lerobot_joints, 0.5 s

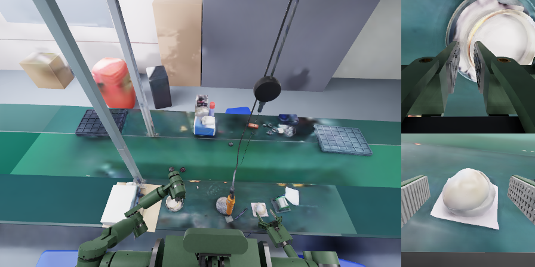R joints 96 -24 3 120 -70 -59 -62, 343 -355 52, 88 24 -41, 26 -96 0, 82. L joints -121 -97 146 -98 -25 119 109, 398 177 42, 1 0 -100, -9 100 0, 16. Camera -48 38 1249, 64 1 -77, 3 -100 1
{"right_j1.pos": 95.6, "right_j2.pos": -23.7, "right_j3.pos": 2.7, "right_j4.pos": 120.3, "right_j5.pos": -70.5, "right_j6.pos": -58.8, "right_j7.pos": -62.3, "right_grip.pos": 97, "left_j1.pos": -121.4, "left_j2.pos": -97.0, "left_j3.pos": 146.0, "left_j4.pos": -97.9, "left_j5.pos": -25.1, "left_j6.pos": 119.0, "left_j7.pos": 108.9, "left_grip.pos": 19}

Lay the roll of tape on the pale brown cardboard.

{"right_j1.pos": 88.2, "right_j2.pos": -14.8, "right_j3.pos": 1.0, "right_j4.pos": 129.4, "right_j5.pos": -77.8, "right_j6.pos": -64.4, "right_j7.pos": -60.6, "right_grip.pos": 100, "left_j1.pos": -119.7, "left_j2.pos": -97.2, "left_j3.pos": 145.7, "left_j4.pos": -97.3, "left_j5.pos": -23.1, "left_j6.pos": 118.1, "left_j7.pos": 110.2, "left_grip.pos": 9}
